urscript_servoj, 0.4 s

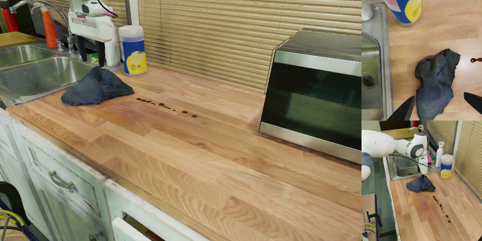R joints 5 15 26 -104 -6 118 83, 542 303 133, 0 2 -100, -7 -100 -2, 90. Camera 33 -436 387, 71 49 -51, 57 -82 1
servoj([0.0850, 0.2539, 0.4568, -1.8224, -0.1110, 2.0679, 1.4553])
rq_move(0)

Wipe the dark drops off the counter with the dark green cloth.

servoj([0.1018, 0.2796, 0.4554, -1.7778, -0.1406, 2.0366, 1.4870])
